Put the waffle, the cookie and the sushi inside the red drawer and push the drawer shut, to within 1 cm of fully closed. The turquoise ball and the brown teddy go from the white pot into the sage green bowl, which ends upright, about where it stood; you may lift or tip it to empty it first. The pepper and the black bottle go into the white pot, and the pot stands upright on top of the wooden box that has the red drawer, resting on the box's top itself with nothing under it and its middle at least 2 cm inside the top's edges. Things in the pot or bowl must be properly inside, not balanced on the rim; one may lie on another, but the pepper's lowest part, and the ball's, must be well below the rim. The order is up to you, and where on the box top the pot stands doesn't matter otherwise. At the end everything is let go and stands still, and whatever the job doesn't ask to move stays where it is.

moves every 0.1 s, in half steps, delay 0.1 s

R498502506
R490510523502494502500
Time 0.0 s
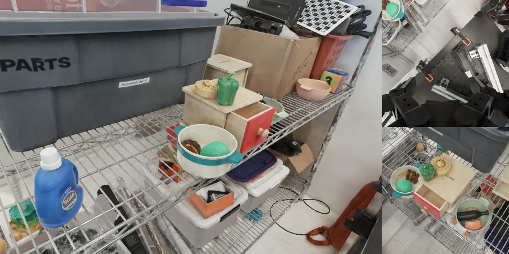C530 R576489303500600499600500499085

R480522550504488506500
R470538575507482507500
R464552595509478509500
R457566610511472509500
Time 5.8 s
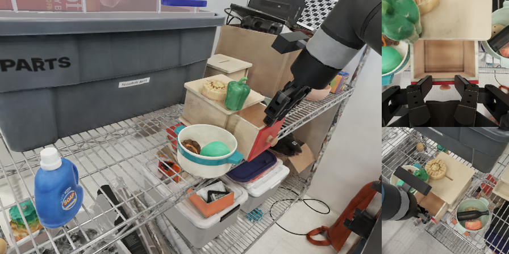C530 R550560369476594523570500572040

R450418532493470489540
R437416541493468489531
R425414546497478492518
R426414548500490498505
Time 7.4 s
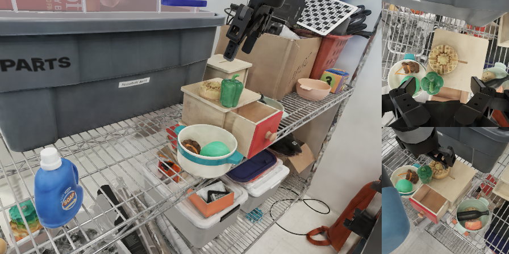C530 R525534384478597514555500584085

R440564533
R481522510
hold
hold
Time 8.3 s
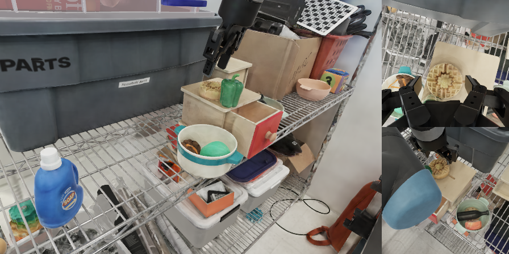C530 R516541389479597512549499587060

R529400490501456492467
R533390489503456492477
R537382489501456492492
R537380489503454492500
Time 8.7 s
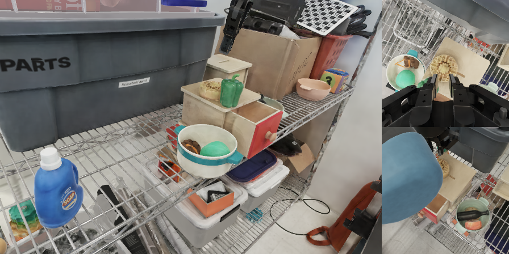C530 R521526386482598507525497597019

R526420494502470494500
R512460499502488498500
R502492502
R502494502
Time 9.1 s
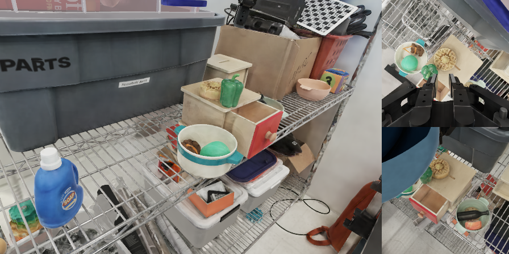C530 R525514385484599505509496600019

R502496502
R502494502
R502496500
hold
R502502500500496500500
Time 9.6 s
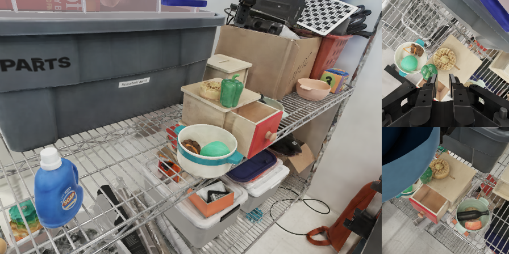C530 R525514385484599505509496600019

R506514500502490498500
R514532499502480496500
R522554496503470492500
R530570496501462490500
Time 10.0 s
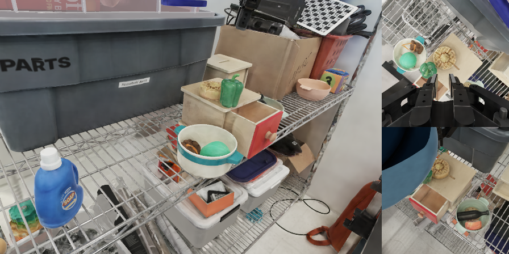C530 R526516385485599506501495600019

R535584491503456488500
R539590489501450488500
R541596485501448488500
R543594482499446488500
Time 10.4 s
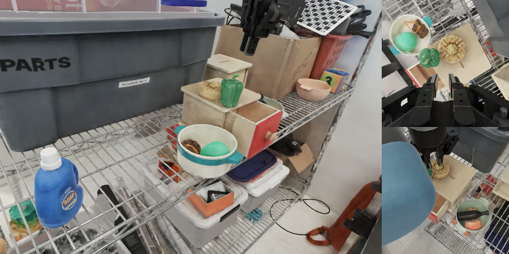C530 R532529384491599504473493596019

R544592478497448488500
R542586477497450488500
R538578479497456490500
R532566479497462490500
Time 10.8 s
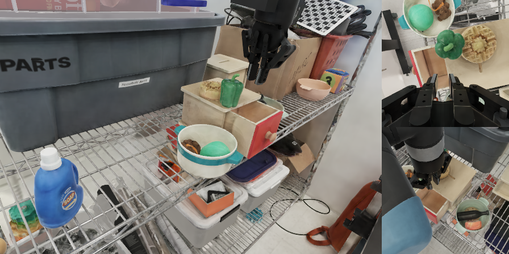C530 R540543381496600502444496583019

R527552484497470492500
R517536487498482494500
R509522491498492498500
R504512496
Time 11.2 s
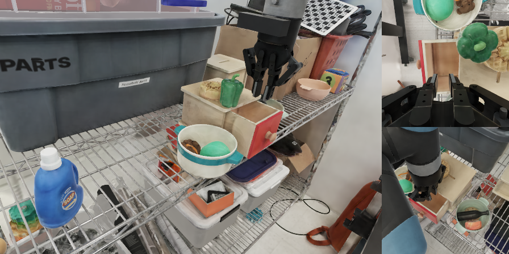C530 R544550379500600501431499572019

R502510496
R502510496
R502510496
R502508498
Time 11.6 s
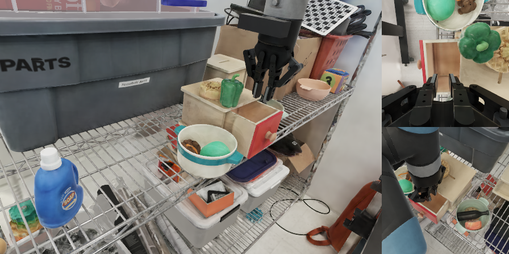C530 R544551378500600501430500572019

R500506498
R500504498
hold
hold
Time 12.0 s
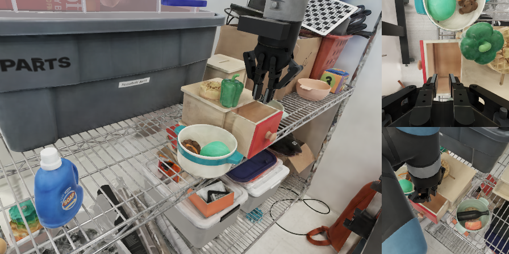C530 R544552378500600500430500572019

hold
R500510500
R500516500
R500520500
R500518500
R500518500
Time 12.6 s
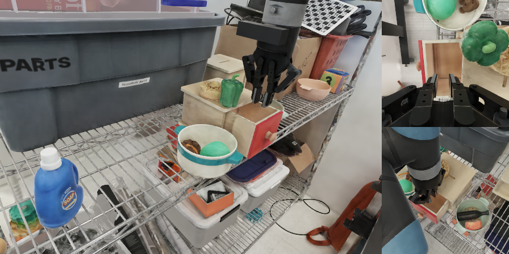C530 R544554378500600500430500572019

R500516500
R500514498
R500512498
R500512498
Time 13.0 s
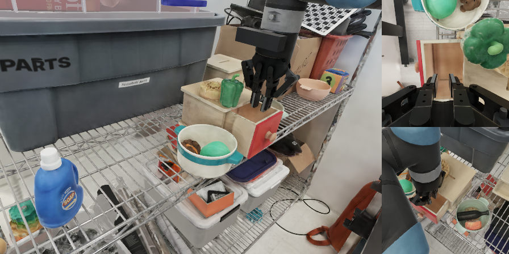C530 R544557378500600500430500572019

R498510500
R498510500
R498508500
R498506500
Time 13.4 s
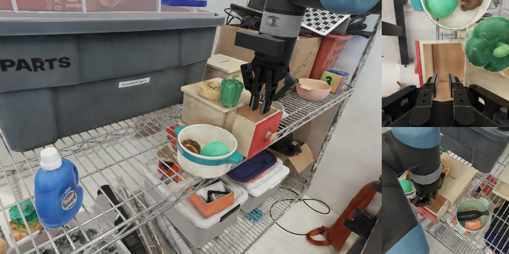C530 R544559378500600500430500572019

R500506500
R500506498
R500506498
R498506500
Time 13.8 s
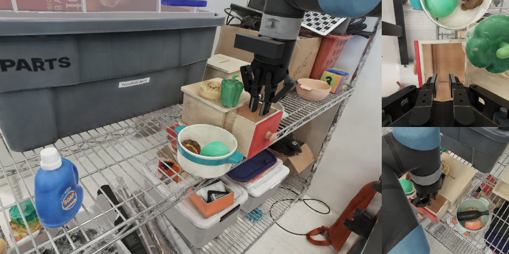C530 R544560378500600500430500572019

R498506500
R500506500
R500502498500500500508
R502502498500500500508
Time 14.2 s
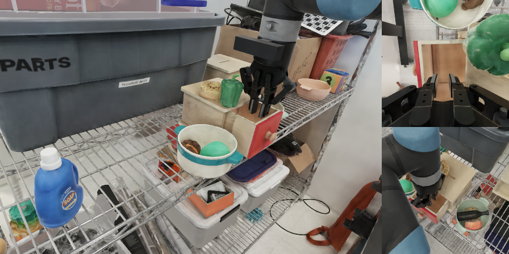C530 R544561378500600500430500572020

R502502498500500500507
R502500498500500500508
R504500496500500500508
R504500496500500500508
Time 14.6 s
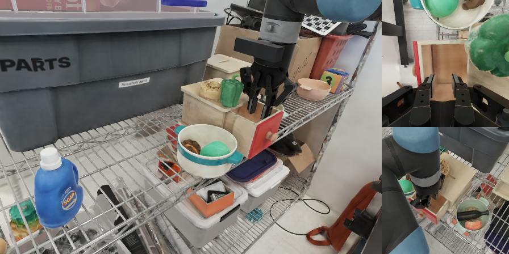C530 R544561378500600500430500572031

hold
R500496502
R500494502
R500496502
R500496502
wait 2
R502498498
R504498496
R506500496500500500506
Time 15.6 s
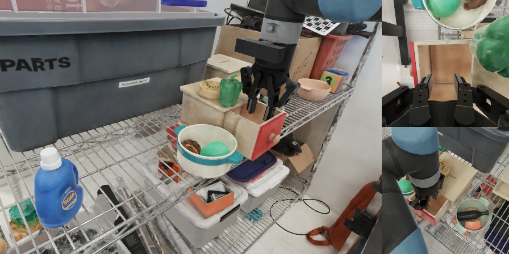C530 R545561377500600500430500572035

R506500496500500500506
R504502498500500500510
R504502498500500500505
hold
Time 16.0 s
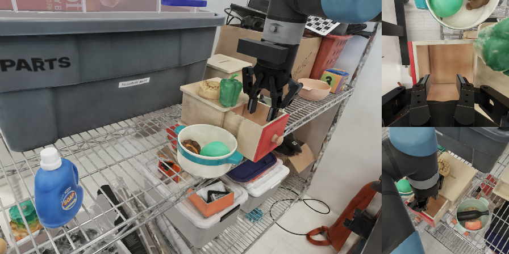C530 R545561377500600500430500572045

hold
R500488498
R500476498
R498446500500500500539
R496424502500500500539
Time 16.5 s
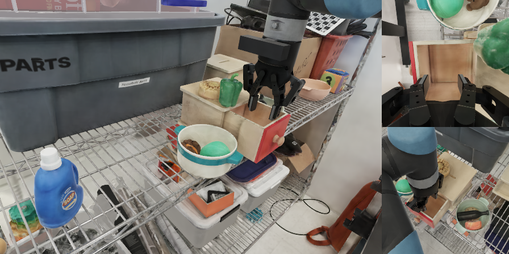C530 R546559376500600499430501572046

R477400512502518500538
R461394517502534500525
R446392524502546500512
R444392525500546502500
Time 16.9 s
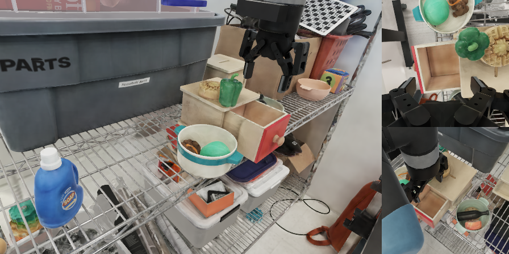C530 R542543378501600500440501580085

R442392525500546502500
R442392525500546500500
R444392523500546500500
R442396525500546500500
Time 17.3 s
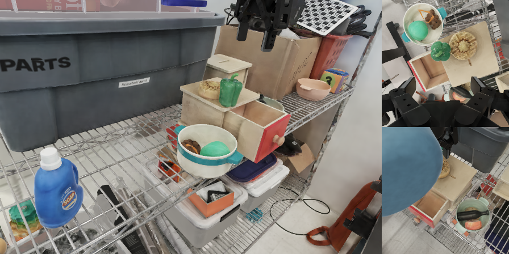C530 R531521383500600500469500595085

R463436515500530500500
R480476506500512500500
R498506498
R496504498
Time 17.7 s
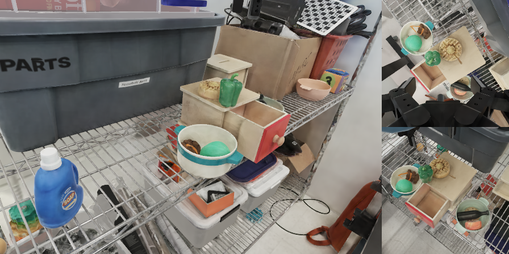C530 R527512385500600500481500598085

R496502500
hold
hold
hold
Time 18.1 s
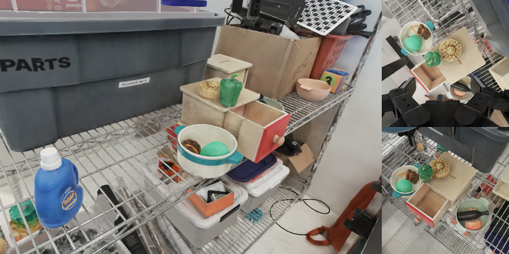C530 R526512385500600500481500598085

R496508500500504500500
R490526505500514500500
R483550509500530500500
R477574514500542500500
R473590514498552500500
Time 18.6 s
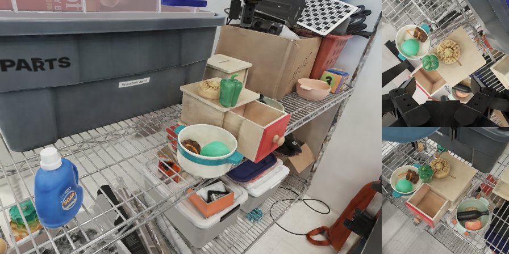C530 R524517386500600500492500600085

R471600512498554498500
R471600508498554498500
R474592506500550498500
R480574504500540500500
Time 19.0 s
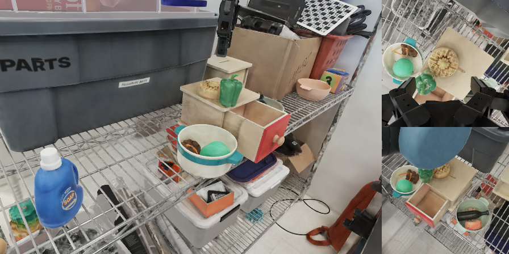C530 R519534389500600500525500597085

R488552501500526500500
R496526498500512500500
R500512498
R502506498
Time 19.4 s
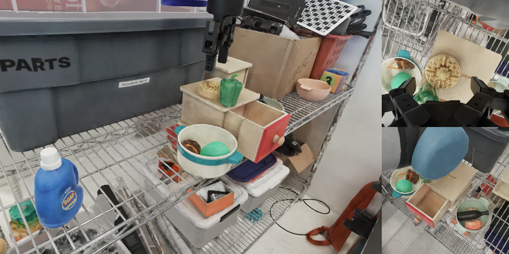C530 R517541389500600500540500592085

R500504498
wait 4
R502510500505510508500
R502516500509520517500
R502520500514528525500
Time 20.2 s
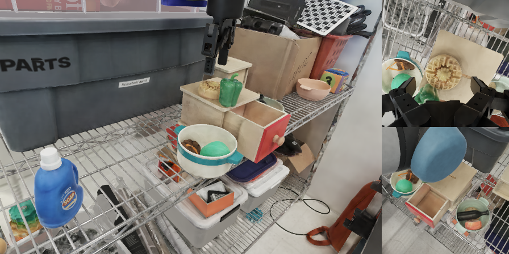C530 R517543389498600502543499590085

R500514502514528525500
R500512502516528525500
R502510504516528525500
R502516502511518515500
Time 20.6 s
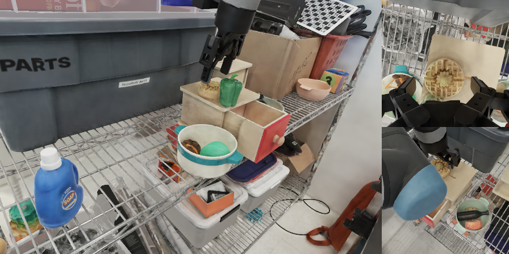C530 R517548389484598512558500582085

R502520504505508508500
R500524504
R500520502
R500514502
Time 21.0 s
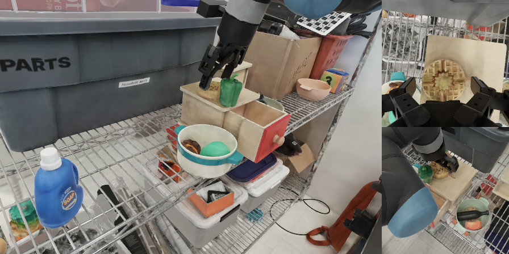C530 R517552389480597516562500578085

R500510500
R500508500
R500504500
R500502500500500500460
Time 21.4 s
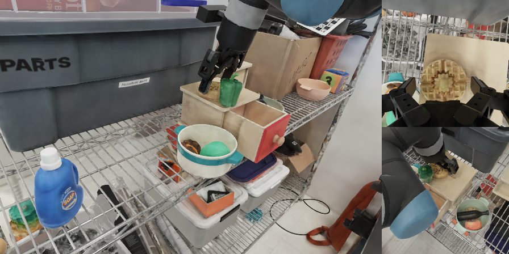C530 R517554389480597516562500578085

R500500500500500500460
R500500500500500500460
R500500500500500500460
R500500500500500500460
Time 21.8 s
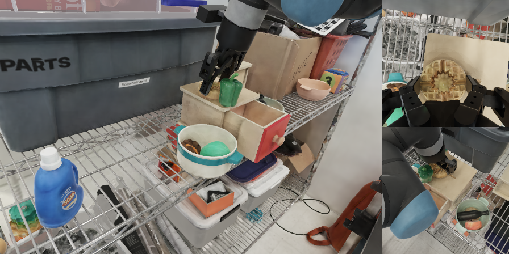C530 R517554389480597516562500578067

R500500500500500500460
R500500500500500500460
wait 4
R498488504
R497478508
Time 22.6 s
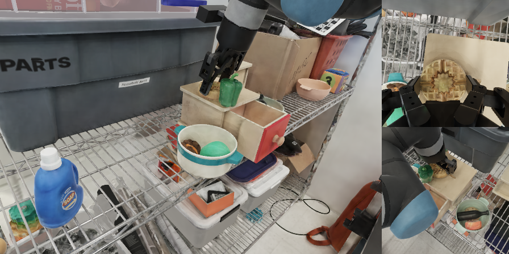C530 R517554389480597516562500578067

R495448510
R495422510
R496390506
R496376504
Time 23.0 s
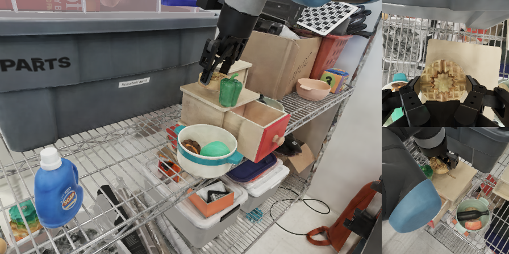C530 R516546390480597515562500578067

R498408504
R498450504
R498486502
R498488502
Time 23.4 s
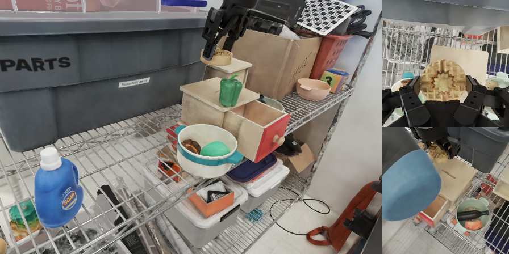C530 R516534390480597515562500578067

R498488502
R498488502
R498490502
R498494502
R500496502
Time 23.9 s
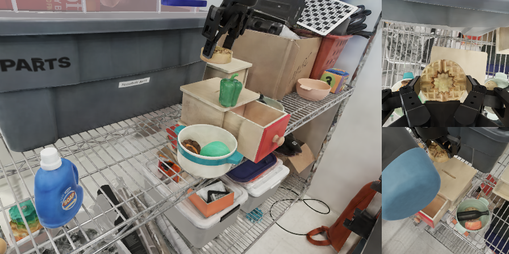C530 R516533391480597516562500578067

hold
hold
R506500498500496498490
R525498490497488492490
R550498478497476486490
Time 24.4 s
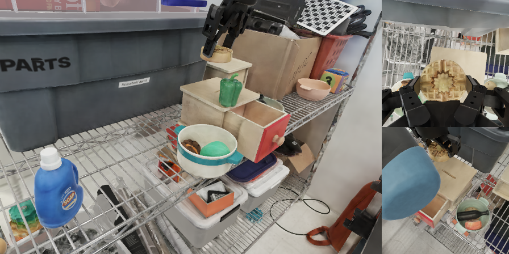C530 R517532390480597516561500579067

R575496466494466480490
R591498455492458477490
R598496448490454475490
R596496444488454477490
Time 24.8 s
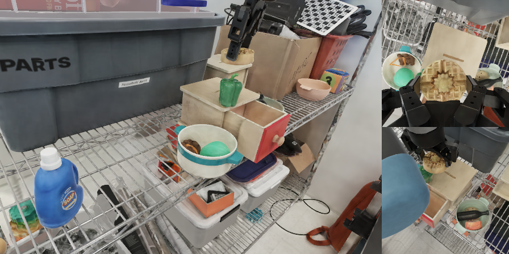C530 R529531384489599509543496590067

R588496447488458481490
R571498456489466485490
R548500470491478491490
R523502484496490496490
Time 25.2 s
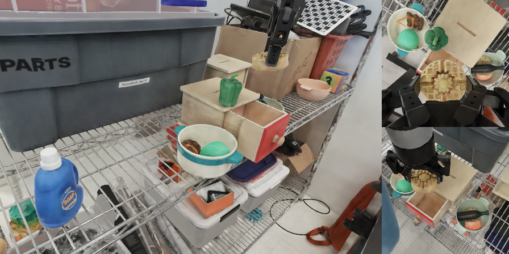C530 R543530376499600502519499598067

R509504493
R504504498
R504504498
R504504498
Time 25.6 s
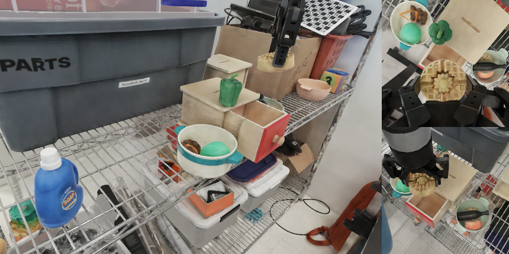C530 R545530375500600501516499599067

hold
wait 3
R500512500
R498524500
R498534500
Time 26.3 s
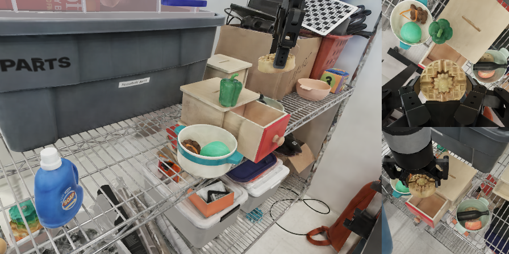C530 R545531375500600501516499599067

R498538500
R498540500
R498538500
R498536500
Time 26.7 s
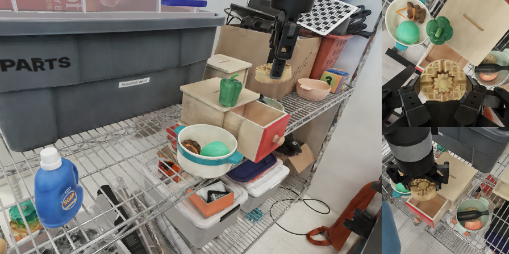C530 R545536375500600501516499599067

R498538498
R498540498
R498542498
R498540500
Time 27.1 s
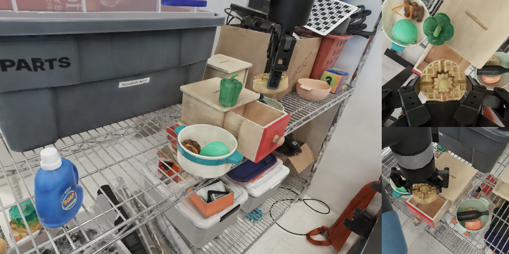C530 R545542375500600501516499599067

R498538500
R496538498
R496540498
R498542498
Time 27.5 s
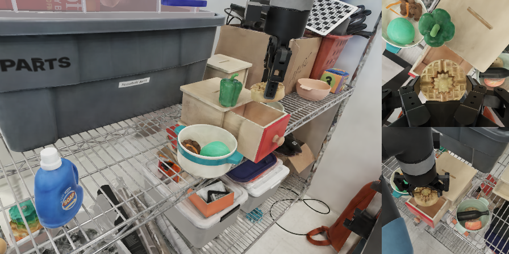C530 R545547375500600501516499599067

R498542498
R498540498
R498538498
R498538498
